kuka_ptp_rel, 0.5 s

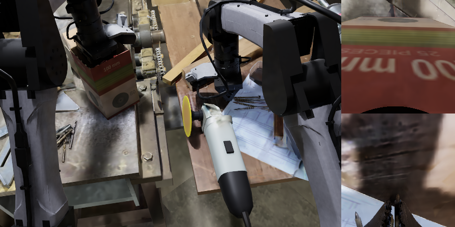R joints 23 146 127 -75 7 -71, 446 -64 12, -1 -13 -99, 100 6 -2, 10. L joints 4 129 119 -81 0 47, 431 258 105, -2 -1 -100, -70 -72 2, 22. Camera -83 0 567, 63 12 -77, 11 -99 -6

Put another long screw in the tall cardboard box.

R: PTP_REL {A1 -0.02, A2 -1.86, A3 0.19, A4 -0.07, A5 0.00, A6 -0.03}
R: GRIP(0.0)
L: PTP_REL {A1 0.64, A2 -2.64, A3 8.46, A4 -6.65, A5 3.69, A6 0.08}
L: GRIP(22.4)
